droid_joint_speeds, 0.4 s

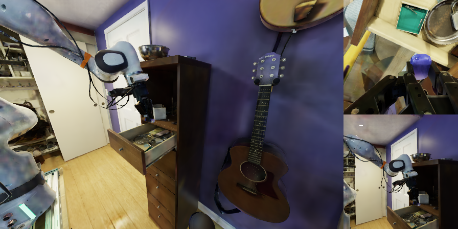R joints -30 -20 14 -140 -11 132 50, 459 -167 310, 14 -26 -95, 85 52 -2, 26. Camera 163 -601 489, 69 66 -30, 69 -73 0

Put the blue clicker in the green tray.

[-0.08, 0.22, 0.11, -0.05, -0.16, 0.12, 0.40, 1.00]
